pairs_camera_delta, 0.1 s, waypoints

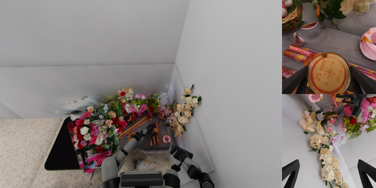R 256 370 819, -1 -14 99, -87 -49 -8, 89. L 144 369 1221, 77 12 63, 39 70 -60, 60. Camera 1228, 0 -67 -74

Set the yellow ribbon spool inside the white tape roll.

R: grip=-1 | L: position x=-86 y=+7 z=+24 rotation rx=-0.7 ry=-4.1 rz=-3.5 grip=-11
